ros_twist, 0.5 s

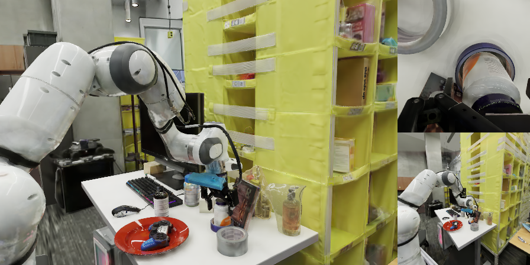R 670 -64 63, 6 -1 -100, 10 99 0, 87. Camera -164 -509 503, 84 53 -14, 53 -85 -4

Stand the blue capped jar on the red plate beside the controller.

twist: {linear: {x: 0.003, y: 0.003, z: 0.092}, angular: {x: 0.00, y: 0.00, z: 0.02}}
gripper: {position: 0.088}
